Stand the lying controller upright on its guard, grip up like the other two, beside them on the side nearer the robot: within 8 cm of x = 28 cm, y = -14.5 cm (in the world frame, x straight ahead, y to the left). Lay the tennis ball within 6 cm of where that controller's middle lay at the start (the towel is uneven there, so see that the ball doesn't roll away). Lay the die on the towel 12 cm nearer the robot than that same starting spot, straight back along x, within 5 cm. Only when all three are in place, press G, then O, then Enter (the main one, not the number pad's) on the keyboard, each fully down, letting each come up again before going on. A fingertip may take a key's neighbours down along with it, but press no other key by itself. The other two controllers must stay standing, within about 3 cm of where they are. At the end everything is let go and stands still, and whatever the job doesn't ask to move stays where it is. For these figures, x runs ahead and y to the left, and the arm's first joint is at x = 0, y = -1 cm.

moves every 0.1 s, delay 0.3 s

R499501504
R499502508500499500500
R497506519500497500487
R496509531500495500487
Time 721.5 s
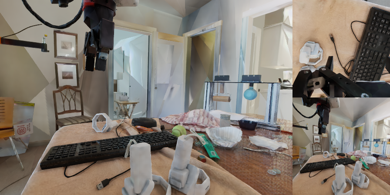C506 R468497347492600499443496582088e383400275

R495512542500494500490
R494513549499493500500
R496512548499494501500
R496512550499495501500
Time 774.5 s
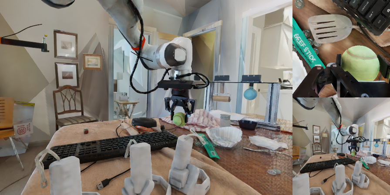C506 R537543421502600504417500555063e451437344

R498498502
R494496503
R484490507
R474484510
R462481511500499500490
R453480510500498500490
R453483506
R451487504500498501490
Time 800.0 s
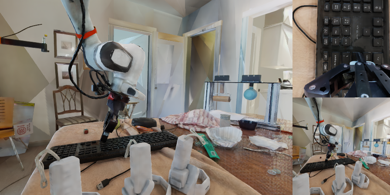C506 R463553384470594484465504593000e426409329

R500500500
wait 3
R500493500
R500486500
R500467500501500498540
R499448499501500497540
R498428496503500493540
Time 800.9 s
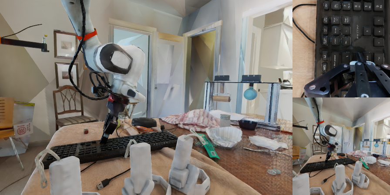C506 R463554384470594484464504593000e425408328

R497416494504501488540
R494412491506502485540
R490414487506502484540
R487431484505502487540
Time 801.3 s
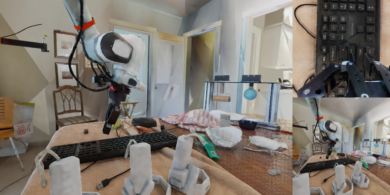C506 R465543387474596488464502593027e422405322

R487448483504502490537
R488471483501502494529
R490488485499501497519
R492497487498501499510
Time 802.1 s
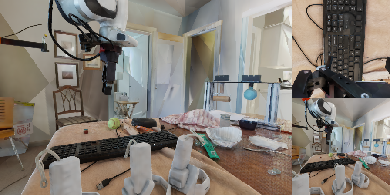C506 R465514386491600498465499594088e410397298

R496497494
R497497496
R499498497
hold
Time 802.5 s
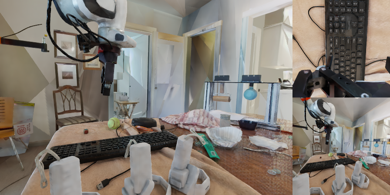C506 R464514385491600496465501594088e410397297

hold
hold
hold
hold
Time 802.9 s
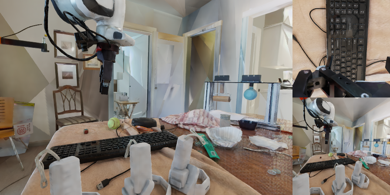C506 R463514384492600496466501594088e409396296

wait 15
R501499502
R501499502
R501499502
hold
hold
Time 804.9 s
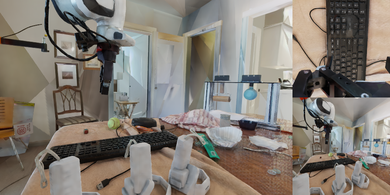C506 R463514384491600496466501594088e409396296

done
